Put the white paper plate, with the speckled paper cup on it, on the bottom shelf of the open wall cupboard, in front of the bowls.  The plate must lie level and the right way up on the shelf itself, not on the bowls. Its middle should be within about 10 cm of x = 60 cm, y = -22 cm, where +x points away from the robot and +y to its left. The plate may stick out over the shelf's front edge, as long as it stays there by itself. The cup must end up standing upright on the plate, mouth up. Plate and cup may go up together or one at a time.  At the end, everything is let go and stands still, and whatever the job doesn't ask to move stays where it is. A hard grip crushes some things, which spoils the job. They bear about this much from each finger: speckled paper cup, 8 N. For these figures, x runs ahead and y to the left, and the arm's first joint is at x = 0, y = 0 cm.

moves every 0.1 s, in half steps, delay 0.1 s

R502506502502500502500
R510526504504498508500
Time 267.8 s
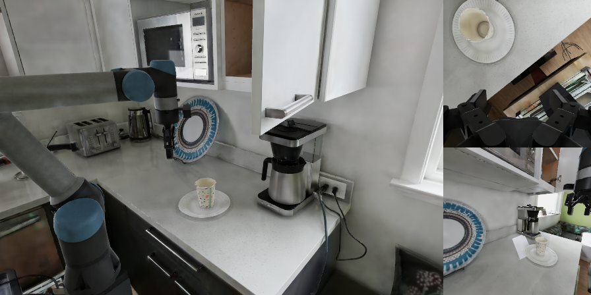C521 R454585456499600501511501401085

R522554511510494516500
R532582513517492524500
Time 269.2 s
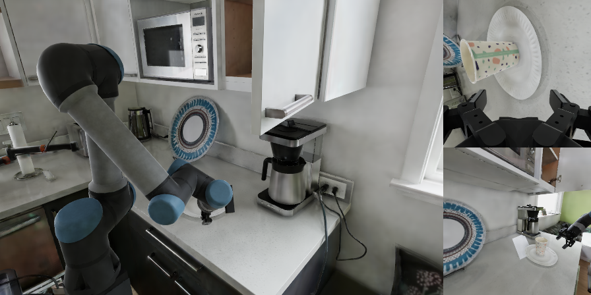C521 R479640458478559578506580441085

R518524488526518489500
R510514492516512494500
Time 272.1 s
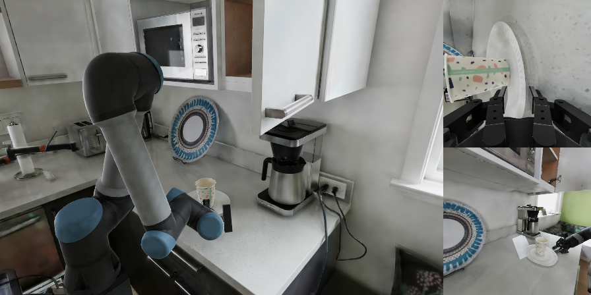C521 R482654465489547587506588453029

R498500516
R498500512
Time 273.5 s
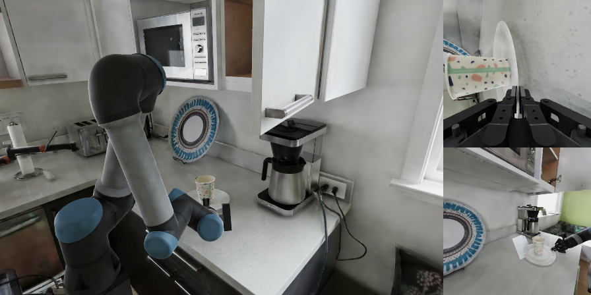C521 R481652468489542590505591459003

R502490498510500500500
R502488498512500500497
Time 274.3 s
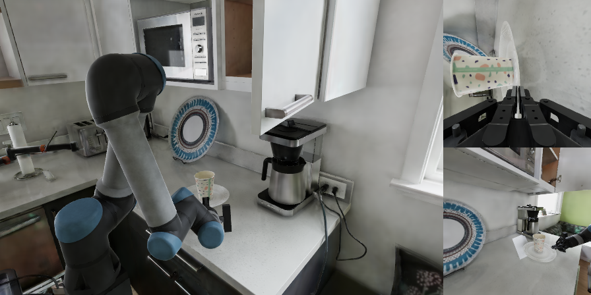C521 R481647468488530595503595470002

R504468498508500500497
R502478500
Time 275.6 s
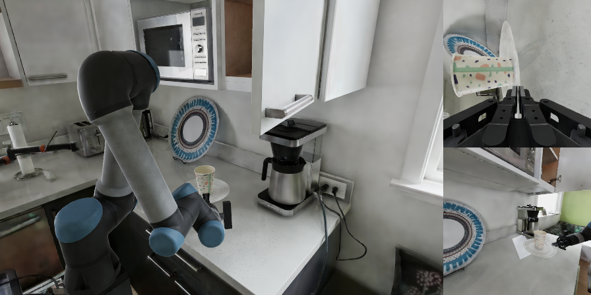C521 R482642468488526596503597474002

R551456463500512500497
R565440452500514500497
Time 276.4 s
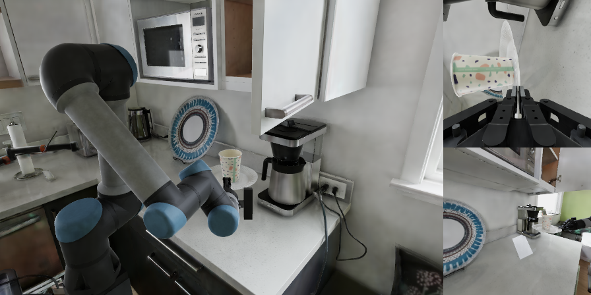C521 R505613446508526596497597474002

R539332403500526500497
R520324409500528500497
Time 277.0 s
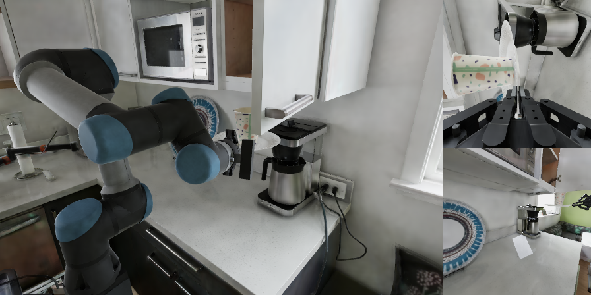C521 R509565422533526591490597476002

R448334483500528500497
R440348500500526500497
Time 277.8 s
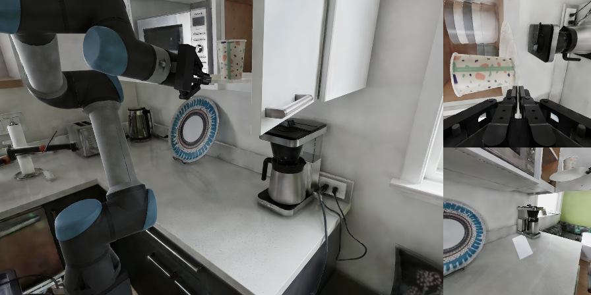C521 R491519426558526578484597480002

R477464531500508500497
R487480520
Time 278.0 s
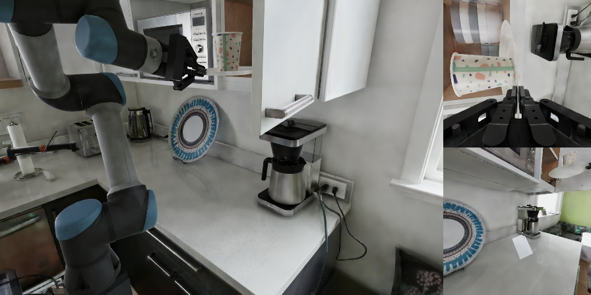C521 R487513430561526575483597481002

R494492508
hold
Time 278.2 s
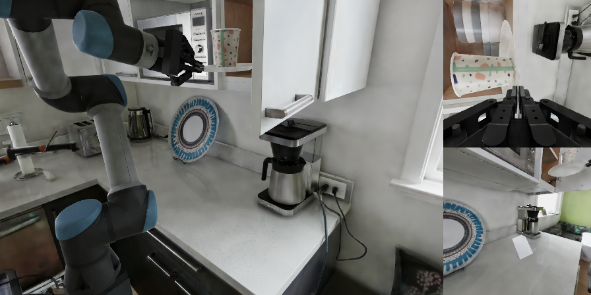C521 R486511432562526574483597481002

hold
hold
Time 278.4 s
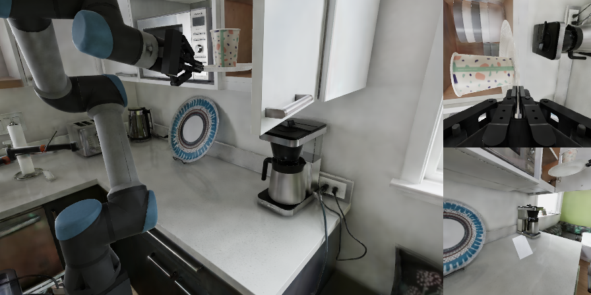C521 R486511432562526574483597481002

hold
R512500504
R522502511
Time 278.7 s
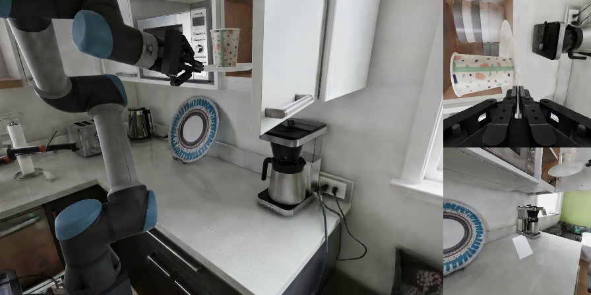C521 R486511432562526574483597481002

R528504517
R524504517
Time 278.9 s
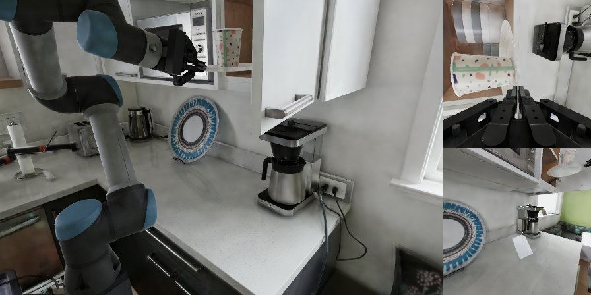C521 R487511433562526574483597480002

R524506517
R526506517
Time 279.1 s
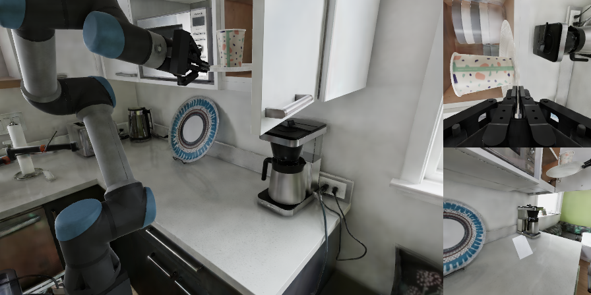C521 R490512435562526574483597480002

R528506517
R526506515
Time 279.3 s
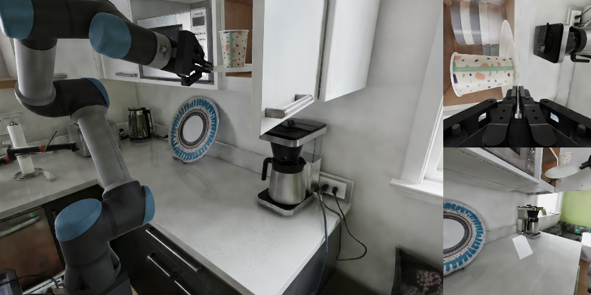C521 R492512436562526574483597480002

R524506517
R526506517
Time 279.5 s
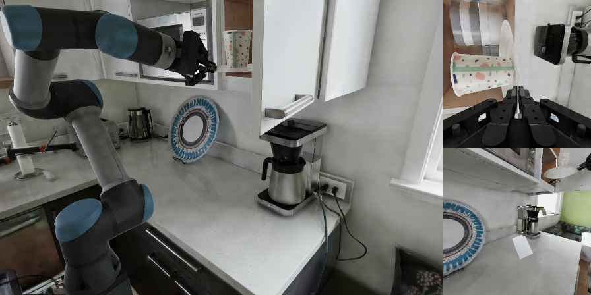C521 R495512437562526574483597480002

R528506519
R526506515
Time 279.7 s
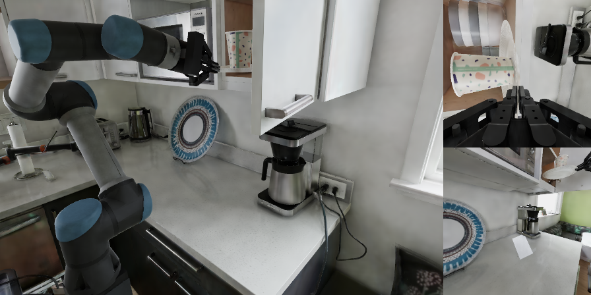C521 R497512439562526574483597480002

R526508515
R526508515
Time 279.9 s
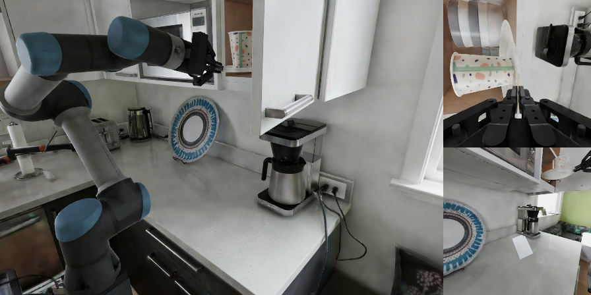C521 R499513440562526574483597480002

R530510517
R526510515
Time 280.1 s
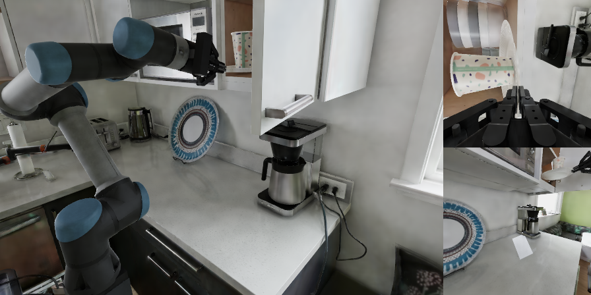C521 R502513442562526574483597480002

R528510515
R528510515
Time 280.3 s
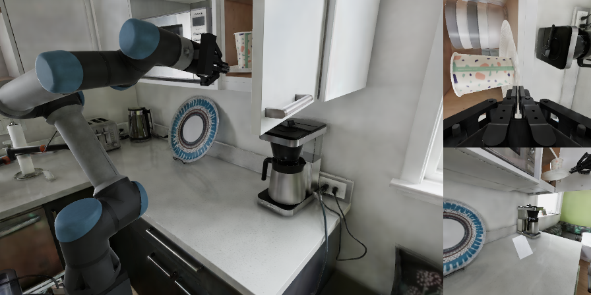C521 R504513443562526574483597480002

R530512517
R526512515
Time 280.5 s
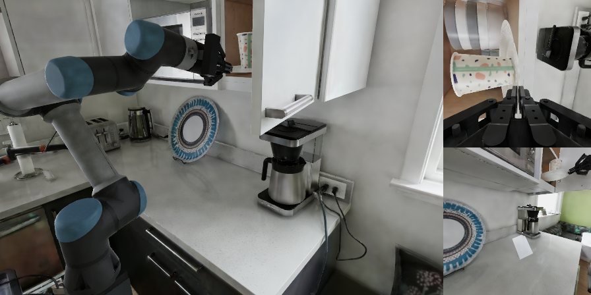C521 R506513445562526574483597480002

R526510515
R528510515
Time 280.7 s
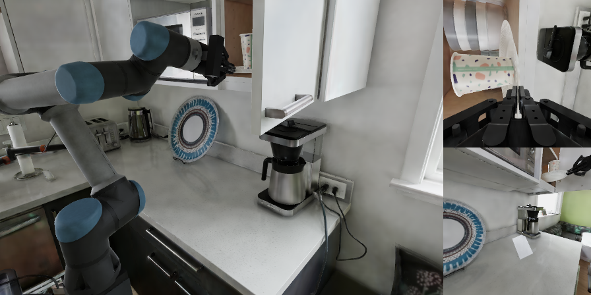C521 R509514446562526574483597480002

R530510515
R528510515
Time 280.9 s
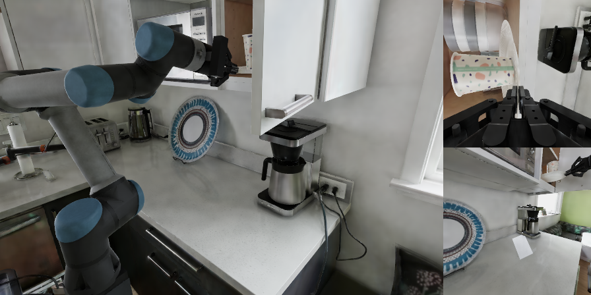C521 R511515448562526574483597481002

R526508513
R522506513
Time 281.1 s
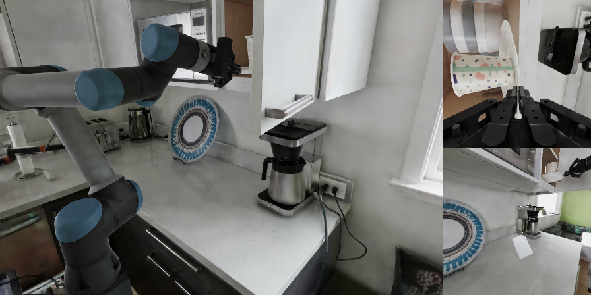C521 R513515449562526574483597481002

R520504511
R518504510
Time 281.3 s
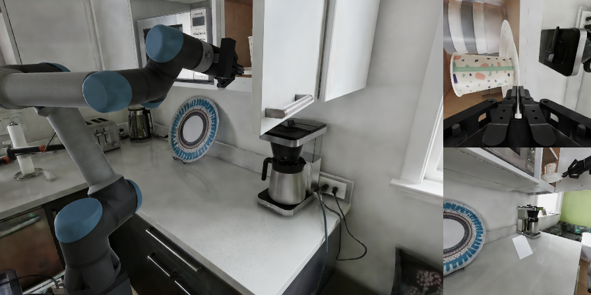C521 R515515450562526574483597481002

R518504508
R516504508
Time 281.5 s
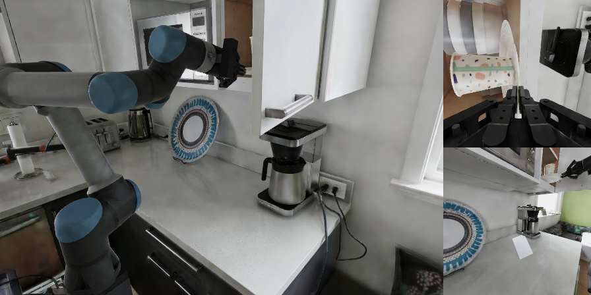C521 R517516451562526574483597481002

R512504506
R510502506
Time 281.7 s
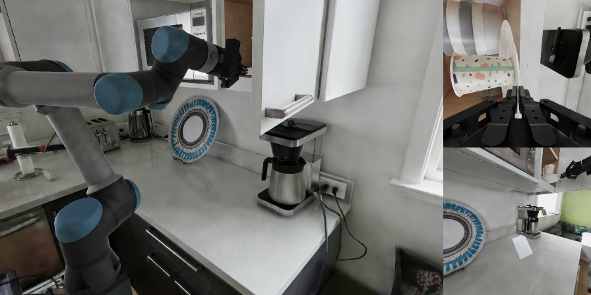C521 R518516452562526574483597481002

R510502504
R512502504
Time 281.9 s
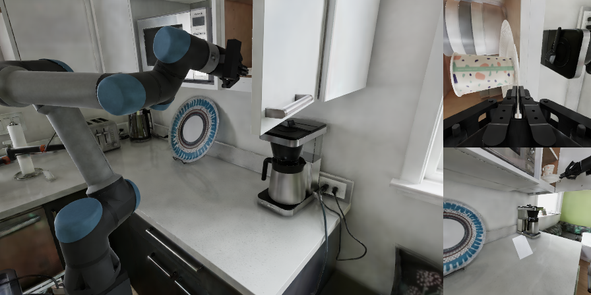C521 R519516452562526574483597481002

R510504504
R510502504
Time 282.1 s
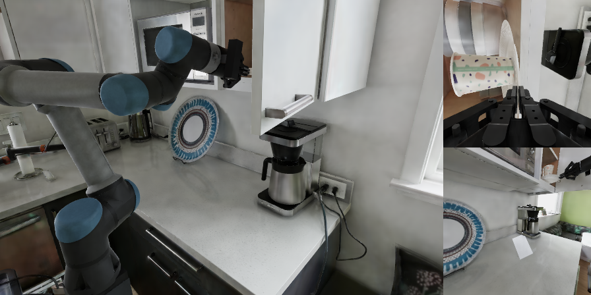C521 R520516452562526574483597481002

R508502504
R508502504
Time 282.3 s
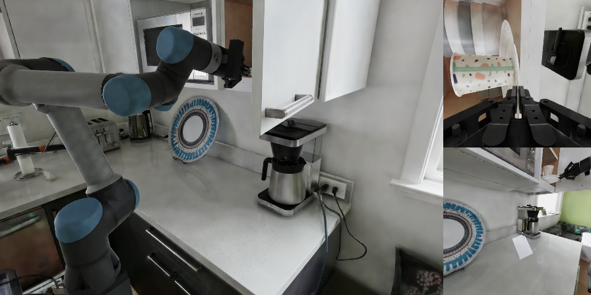C521 R520516453562526574483597481002

R506502504
R508502504
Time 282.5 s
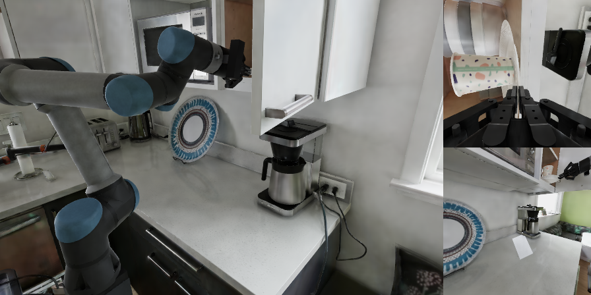C521 R521516453562526574483597481002

R508502502
R508502502
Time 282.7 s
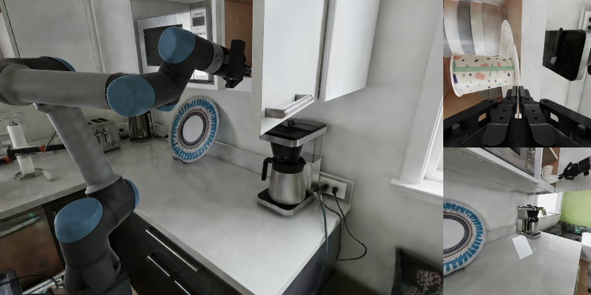C521 R521516454562526574483597481002

R506502502
R506502504
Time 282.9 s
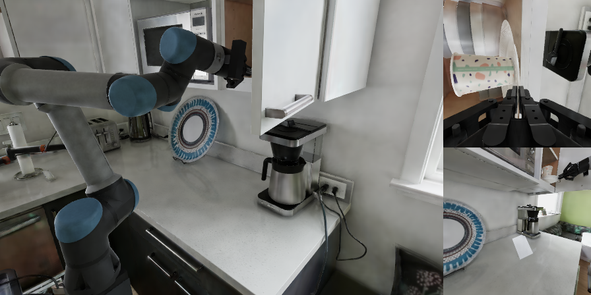C521 R522517454562526574483597481002

R506502504
R506502504
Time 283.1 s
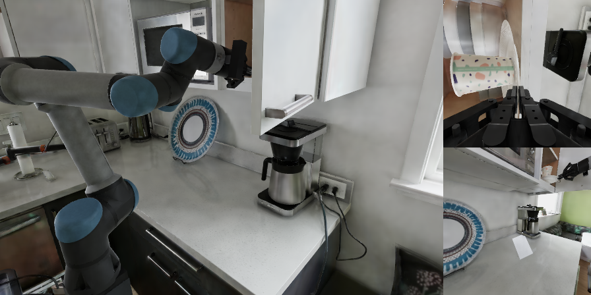C521 R522517454562526574483597481002

R506502502
R506502502
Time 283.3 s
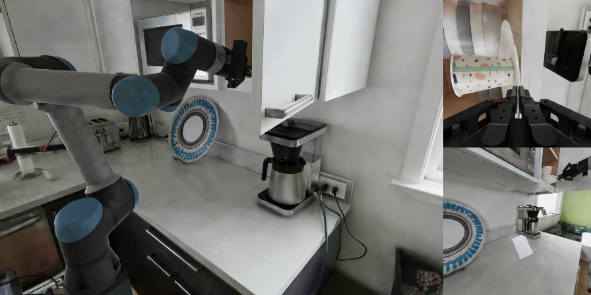C521 R522517454562526574483597481002

R506502502
R504502502
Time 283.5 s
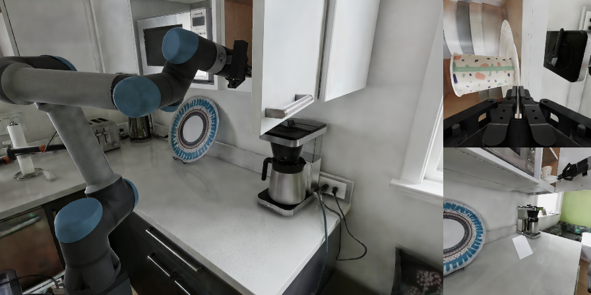C521 R523517454562526574483597481002

hold
hold
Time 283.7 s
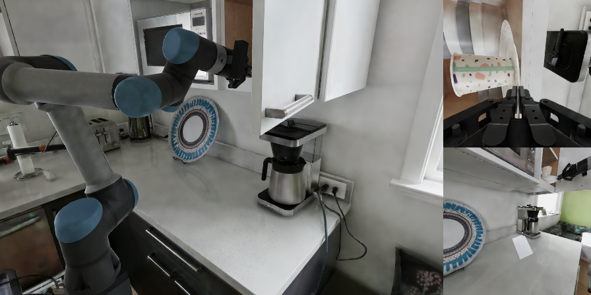C521 R523517455562526574483597481002

hold
R502504500
R502508500
R500512500
R500512500
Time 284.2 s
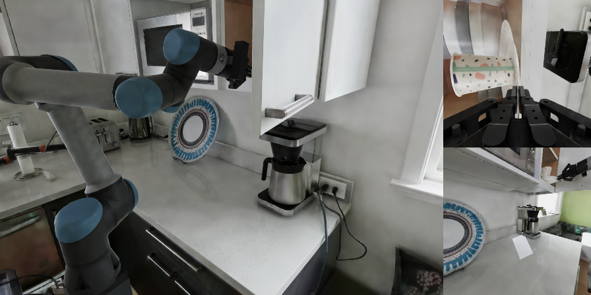C521 R523517455562526574483597481002

R500512500
R500508500
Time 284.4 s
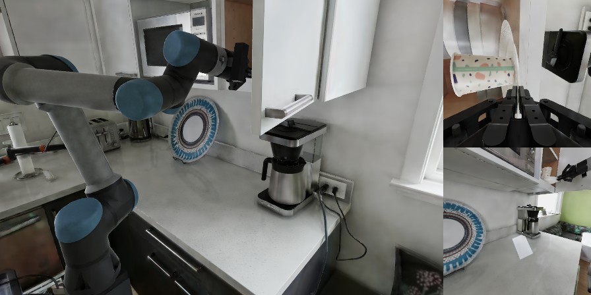C521 R523518455562526574483597481002

R500508500500502500537
R500506500500502500537
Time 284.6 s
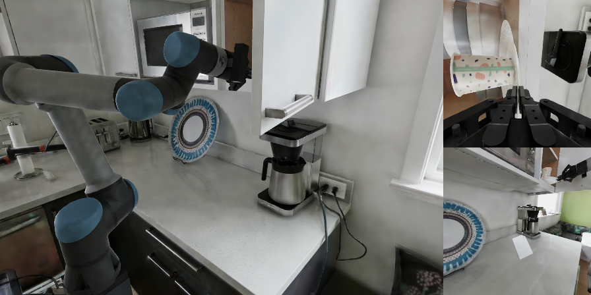C521 R523519455562526574483597481003

R498504500500502502540
R498504500500500502540
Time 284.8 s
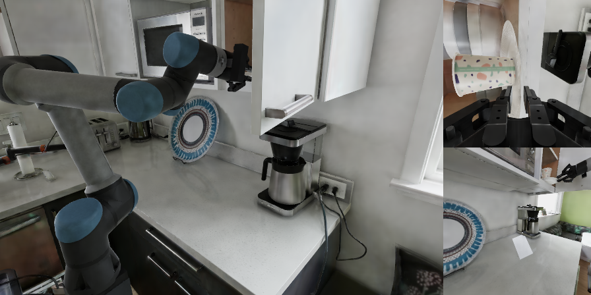C521 R523519455563526573483597481023

R494502496500500502540
R492498492500500500540
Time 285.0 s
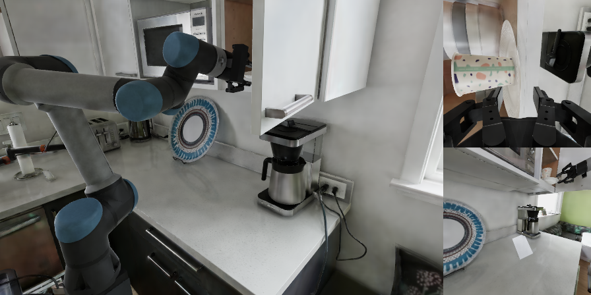C521 R523519455563526573482597481048

R486494486500500500530
R484494484500500500518
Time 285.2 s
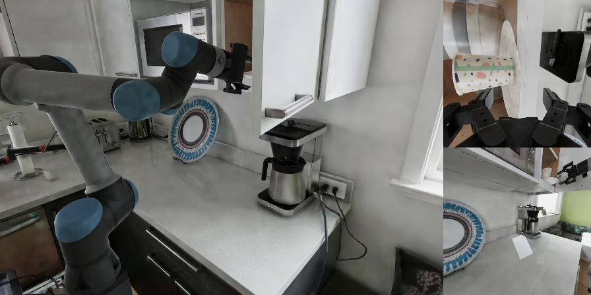C521 R522519454563526573482597481074

R481494479
R481494479
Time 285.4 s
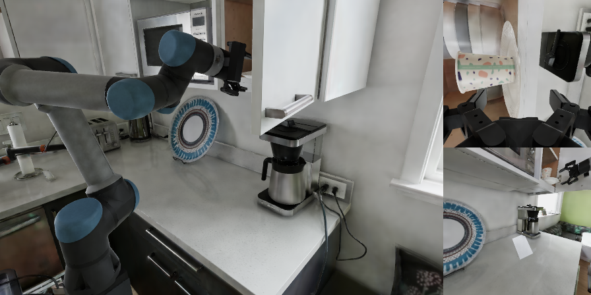C521 R521518452563526574483597481085

R479494477
R481492479
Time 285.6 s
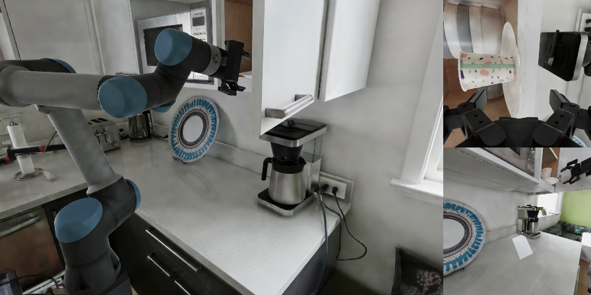C521 R519517450563526573483597481085

R486496486
R488494490
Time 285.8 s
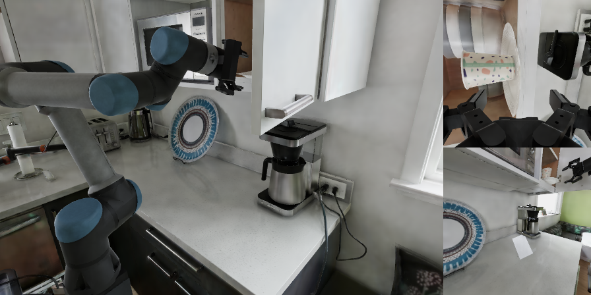C521 R518517449563526573483597481085

R488492490
R486490488
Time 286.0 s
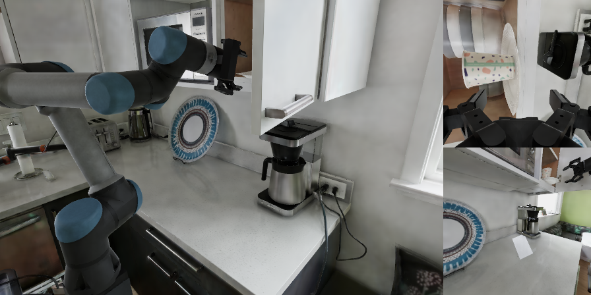C521 R517516448563526574482597481085

R486486486
R486480486
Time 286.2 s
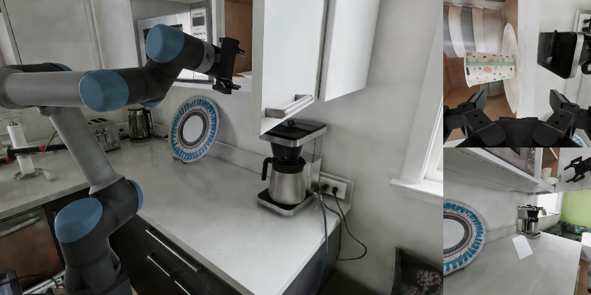C521 R516516447562526574482596481085

R486474488
R488472490
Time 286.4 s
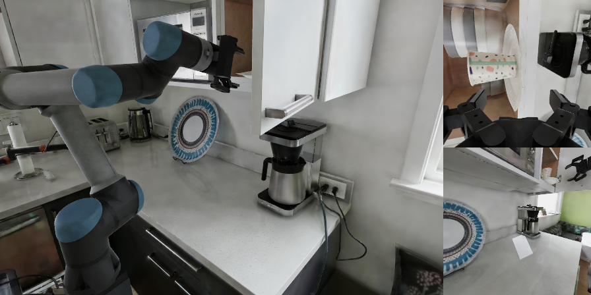C521 R515514445562526574482596481085

R492468494
R496466496
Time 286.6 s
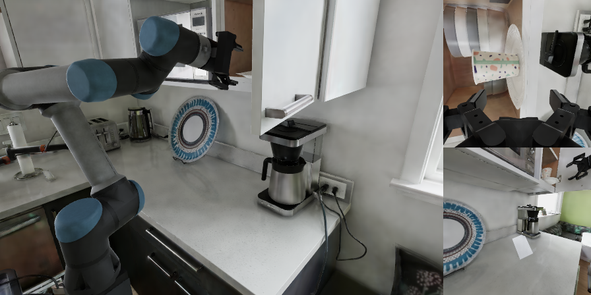C521 R514512444562526574482596481085

R498478498
R500490498
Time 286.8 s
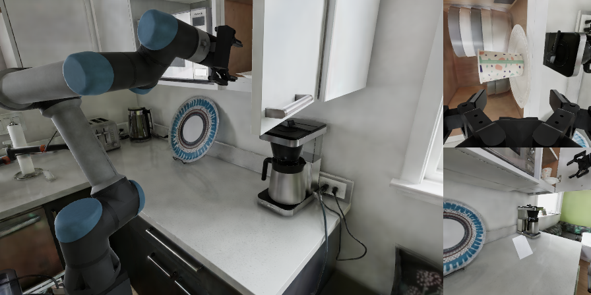C521 R513509444563526573482597481085

hold
hold
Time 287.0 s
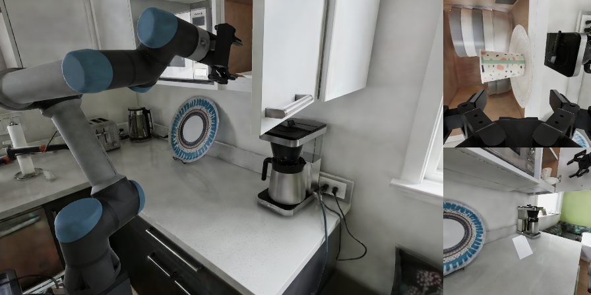C521 R513508444563526573482597481085

hold
hold
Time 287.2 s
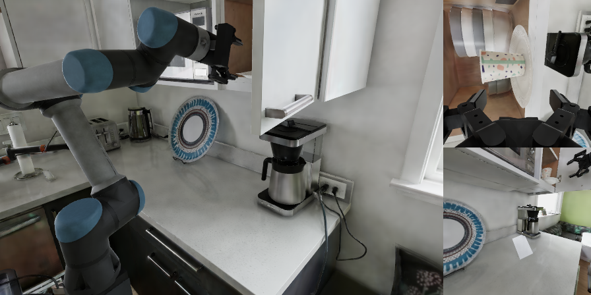C521 R513508444563526573482597481085

hold
hold
